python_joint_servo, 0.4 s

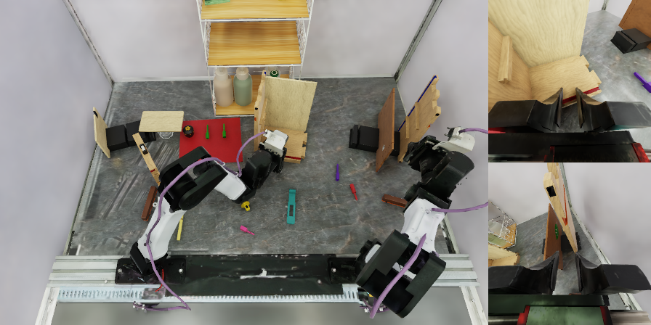R joints -41 59 28 16 -24 6, 304 -461 178, 94 -25 -21, -29 -93 -21, 35. L joints -51 127 57 57 -19 -4, 386 -86 35, 84 -51 -19, -52 -85 2, 26. Camera -189 12 955, 50 2 -87, 0 -100 -3
right.servo_j([-0.717, 1.025, 0.485, 0.281, -0.426, 0.099])
right.gripper.move(0.035)
left.servo_j([-0.889, 2.218, 1.000, 1.000, -0.325, -0.076])
left.gripper.move(0.026)

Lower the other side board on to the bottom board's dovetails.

right.servo_j([-0.732, 1.076, 0.398, 0.481, -0.452, -0.051])
right.gripper.move(0.036)
left.servo_j([-0.890, 2.222, 0.998, 0.971, -0.335, -0.080])
